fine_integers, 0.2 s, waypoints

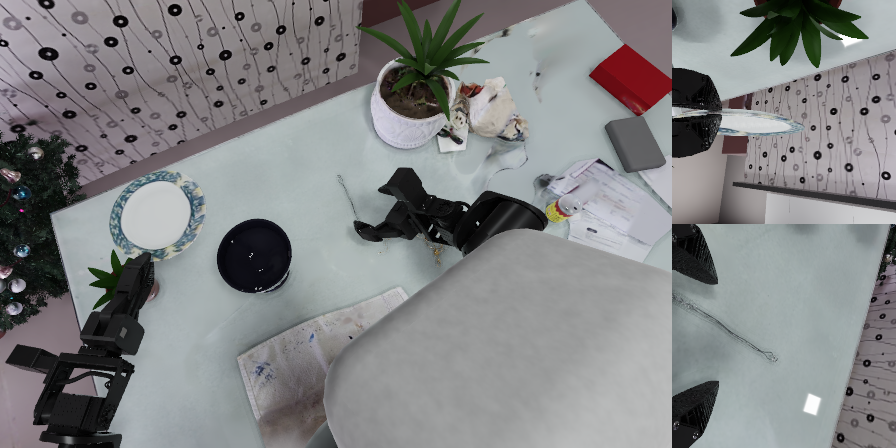R 420 -105 46, 60 40 -70, 56 -83 0, 92. L 408 334 194, 87 -40 -30, 27 -12 95, 3. Camera 152 62 858, 29 -10 -95, -34 -94 0
42043,-10541,4570,-25840,-7916,-10962,9240,40780,33407,19420,16390,10519,7674,293

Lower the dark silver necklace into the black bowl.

42343,-10130,4059,-26183,-7279,-11112,7670,40780,33407,19448,16388,10522,7671,0
